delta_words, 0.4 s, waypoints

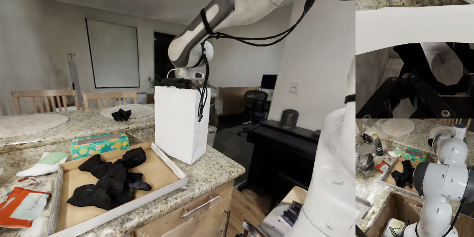R 36 192 688, 3 100 3, -80 1 60, 53. Camera 401, 1 30 95, 100 -4 0

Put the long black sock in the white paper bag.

R left 3 down 7 away 3 tipnear 1 ccw 1 tipleft 1 open 24
